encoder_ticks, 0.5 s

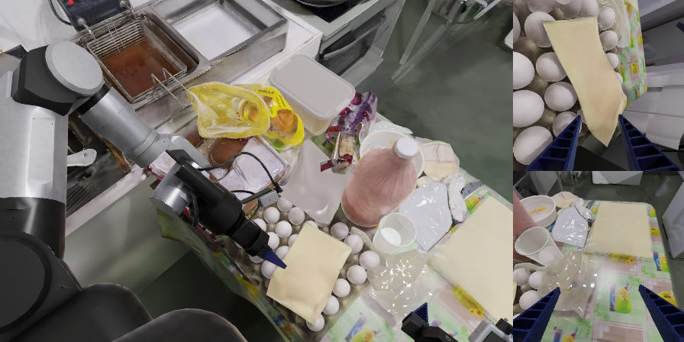R joints -11 -8 -8 -138 -15 88 -92, 438 -226 169, 80 12 -59, 13 -99 -1, 103. L joints 95 140 59 -122 67 -12 23, 307 87 99, 28 -76 -59, -17 -65 74, 50. Camera 153 -3 821, 33 35 -88, 73 -69 0
1922,1955,1960,475,1876,3048,1005,103,3123,3643,2724,658,2805,1913,2305,50

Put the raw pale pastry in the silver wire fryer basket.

1922,1955,1960,475,1876,3048,1005,103,3285,3705,2905,705,2947,1990,2468,50
